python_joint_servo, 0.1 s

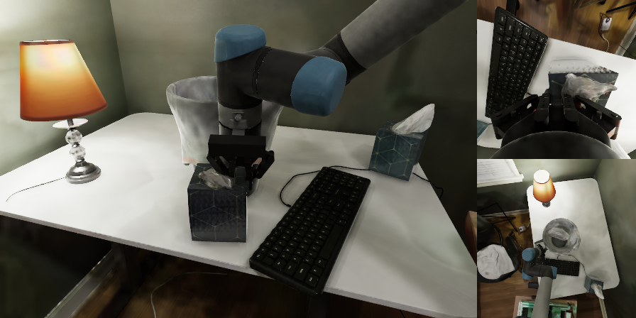R joints -185 -70 112 -139 -101 240, 569 41 117, 9 -19 -98, 91 42 0, 20. Camera 317 502 433, 44 -78 -44, -87 -49 0
arm.servo_j([-3.224, -1.213, 1.952, -2.419, -1.755, 4.183])
arm.gripper.move(0.020)

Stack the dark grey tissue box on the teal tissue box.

arm.servo_j([-3.225, -1.219, 1.955, -2.416, -1.755, 4.182])
arm.gripper.move(0.000)
